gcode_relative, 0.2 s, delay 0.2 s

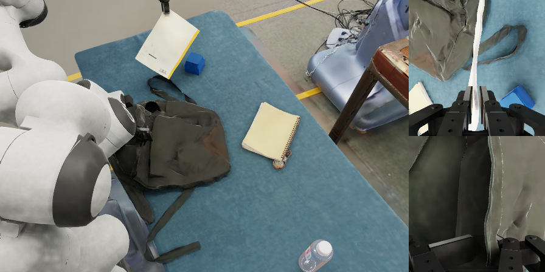R 250 82 126, 32 1 -95, 89 -34 29, 0. L 511 446 293, -15 -52 -84, 2 85 -53, 8. Camera 172 -516 1048, 25 48 -84, 89 -45 0

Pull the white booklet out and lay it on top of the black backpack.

T1 G91 G1 X-0.5 Y-0.1 Z-0.4 A0.2 B-0.1 C0.0 S0.2
T2 G91 G1 X0.0 Y0.0 Z0.0 A0.0 B0.0 C0.0 S0.0
